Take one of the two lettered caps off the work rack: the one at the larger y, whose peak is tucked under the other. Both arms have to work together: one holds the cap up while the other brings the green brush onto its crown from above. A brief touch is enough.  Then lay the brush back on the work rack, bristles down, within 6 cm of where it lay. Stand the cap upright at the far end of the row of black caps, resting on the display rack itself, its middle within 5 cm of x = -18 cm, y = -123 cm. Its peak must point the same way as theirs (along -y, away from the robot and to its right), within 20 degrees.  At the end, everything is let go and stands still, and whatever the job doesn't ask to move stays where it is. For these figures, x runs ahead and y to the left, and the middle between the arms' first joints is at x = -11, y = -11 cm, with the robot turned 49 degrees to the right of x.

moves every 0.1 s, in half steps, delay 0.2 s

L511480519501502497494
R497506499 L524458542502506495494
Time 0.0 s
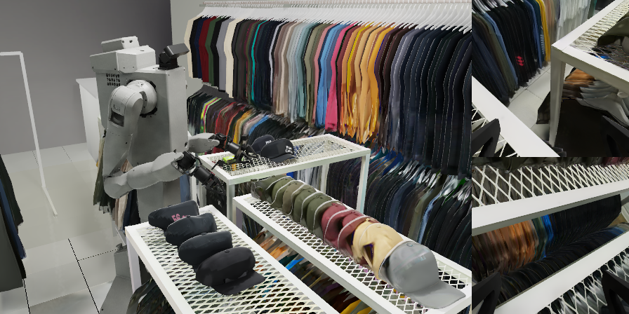C520 R489688646576559475501460408089e361701705 L525690758586538466463500407089e378695810

R496508499 L539434567504508492485
R497506499 L548418574504510488489
R497506499 L550412575503512486484
R497506497 L548414574504512488489
R497504499 L547414577505510490483
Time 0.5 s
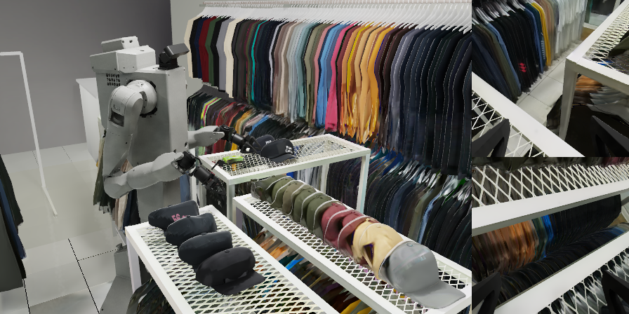C520 R489688646576559475501460408089e361701705 L531679771585535462458502409069e386696819

L548414574503512490490
L531444544502508493495e549486559
L514478514e520490531
L499498492
L499500496
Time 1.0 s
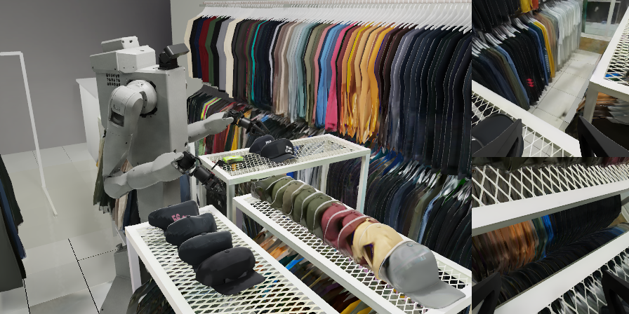C520 R489688646576559475501460408089e361701705 L541663788585530456452508413049e400694834

hold
L500496500
hold
L504498505501500497500e502500499
L516500520502502495500e506498506
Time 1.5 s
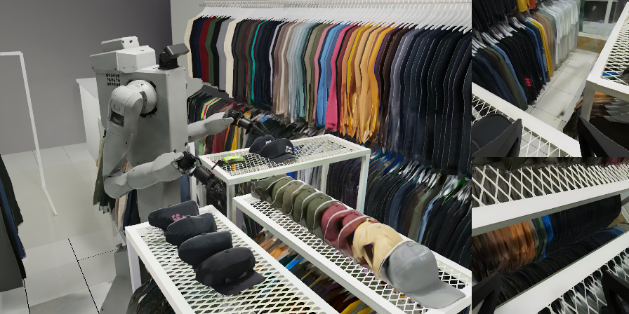C520 R489688646576559475501460408089e361701705 L541663787584531455451508413049e400693835

L531504544506504492500e515496514
L545510573511504490500e523494522
L552510592515508488500e532490529
L554508610519512487500e536488536
L551512630523514487500e539484539
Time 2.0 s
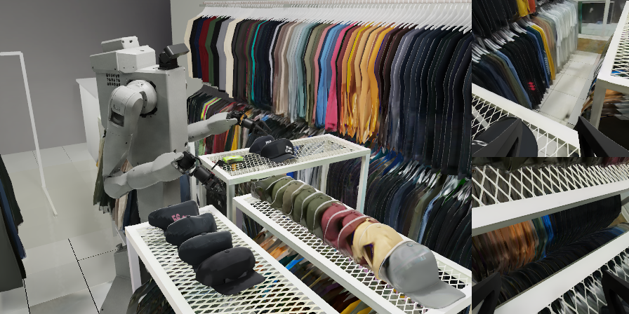C520 R489688646576559475501460408089e361701705 L546665796584528452448514416049e402693837

L544514646528514488500e540482541
L530518655529516492500e542480540
L516520664531516497500e542478540
L503520669532516501500e542476540
L490522667531516504500e539476539
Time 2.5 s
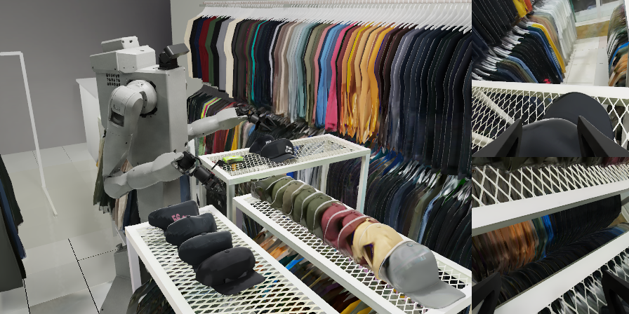C520 R489688646576559475501460408089e361701705 L555669831578532446438536430049e411689847

L476522659530516506500e536476536
L468522647527514510500e533476533
L464520630523510511500e529478528
L466516606519508510500e523482524
L473512578513506508500e519486517
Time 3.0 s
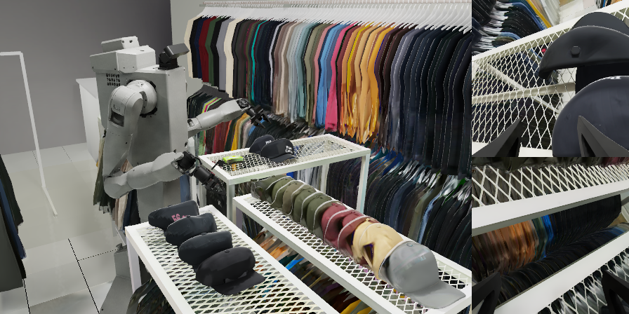C520 R489688646576559475501460408089e361701705 L547677874566552446425546453049e419683855

L485504546508504504500e512492510
L496498518e508496504
L501498504
L504496501
L503496501
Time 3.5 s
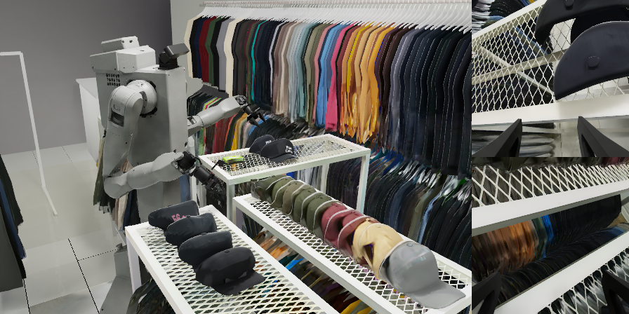C520 R489688646576559475501460408089e361701705 L542679885562558447422546458049e422681858

hold
hold
hold
L508518497495504498500
L515536495492506494500
L520552491487508492500e501496504
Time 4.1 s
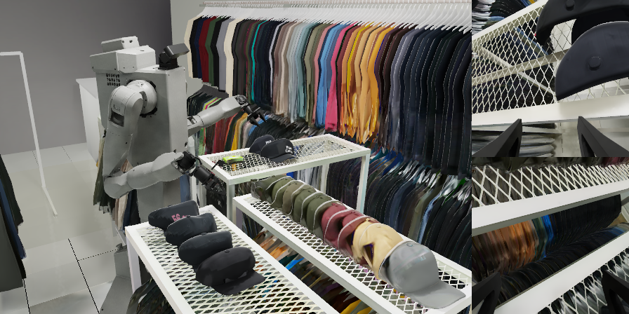C520 R489688646576559475501460408089e361701705 L543678885562557447422547459049e422681858

L520552491486508490500e499492509
L510550499490506495500
L510536505492504496500
L513526500494504494500
L513520495494504494500e502490512
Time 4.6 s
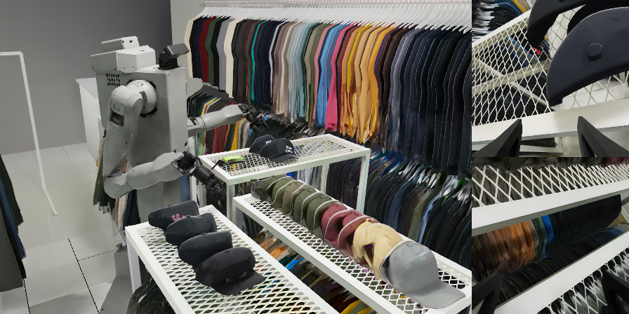C520 R489688646576559475501460408089e361701705 L546690883562549438422548460049e424681858

L509516497494504496500e495486517
L503518503
L502514506497500499500
L504514499495502498500
L505516496495502498500
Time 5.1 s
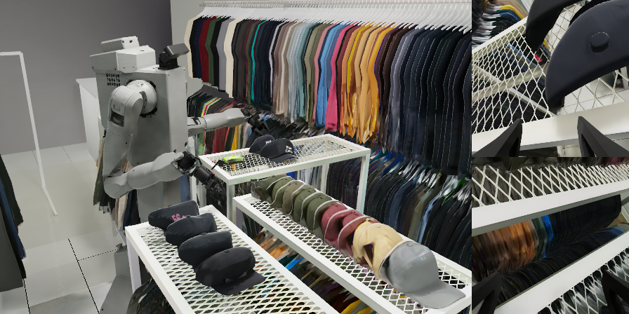C520 R489688646576559475501460408089e361701705 L549694882561544434422550461049e425679860

L505514496e499492509
L504506499e496490512
L499502503
L498500505
L497502503
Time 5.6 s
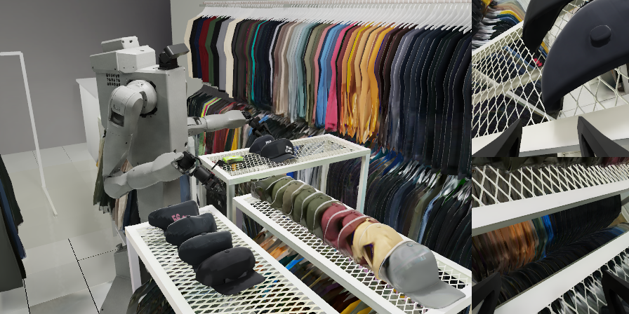C520 R489688646576559475501460408089e361701705 L550697881561541432422550461049e426679860

L497502503
L497502503
hold
hold
hold
hold
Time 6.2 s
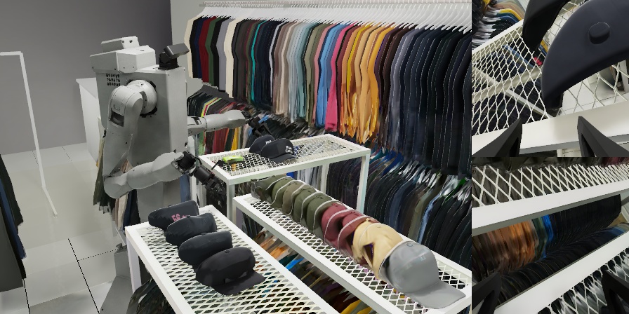C520 R489688646576559475501460408089e361701705 L550697882561541432423550461049e426679860

L512512479500502500500
L522522460
L519520465
L520514472
L521510475
L523512470
L517506481
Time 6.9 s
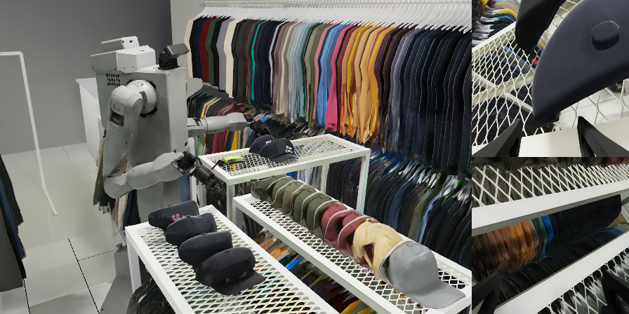C520 R489688646576559475501460408089e361701705 L554701875561542432422550461049e427680858

L514506486
L512506487
L514508485
L512508485
L512508485
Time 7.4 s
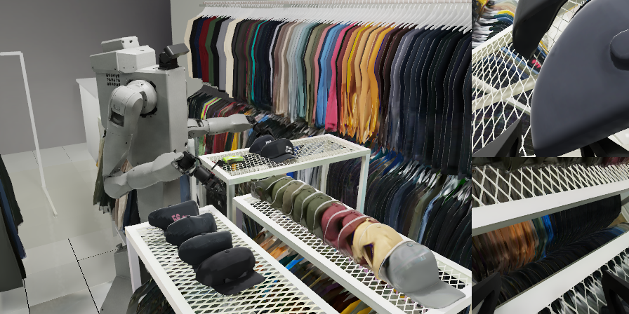C520 R489688646576559475501460408089e361701705 L557703872560541432422550462049e429681857

L512506485
L510506488
L506504492498500501460
L505502496498500501460
L503502497500500500465
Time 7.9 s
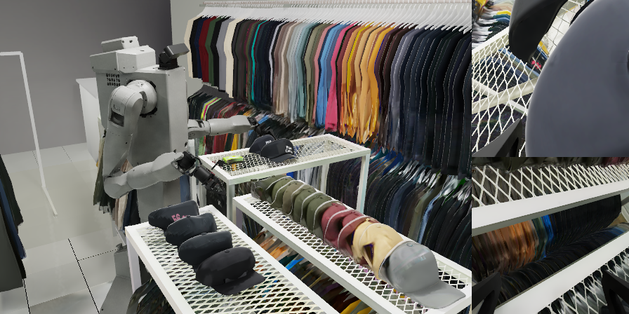C520 R489688646576559475501460408089e361701705 L559704870560541432423550462042e431682856

L501502497501502502479
L501502496501502502479
L501502496500502500479
L501504496
hold
